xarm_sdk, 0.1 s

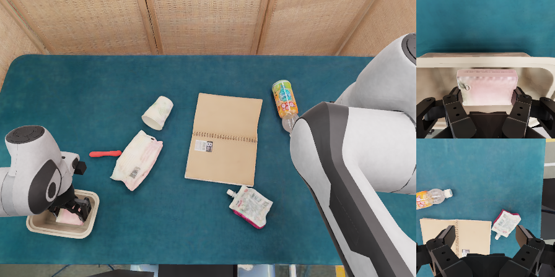R 380 -235 293, 0 0 -100, -100 0 0, 85. L 225 379 31, -40 3 -92, -6 -100 0, 62. Camera 169 -10 868, 36 2 -93, 8 -100 1
right.set_servo_cartesian([380.1, -235.2, 293.4, 179.9, -0.1, -90.3])
right.set_gripper_position(850)
left.set_servo_cartesian([225.3, 378.9, 31.4, -179.8, 23.5, -3.5])
left.set_gripper_position(624)

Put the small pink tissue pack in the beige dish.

right.set_servo_cartesian([380.3, -235.2, 293.5, 179.9, -0.1, -90.3])
left.set_servo_cartesian([228.1, 384.7, 23.4, -179.6, 23.8, -3.2])
left.set_gripper_position(495)
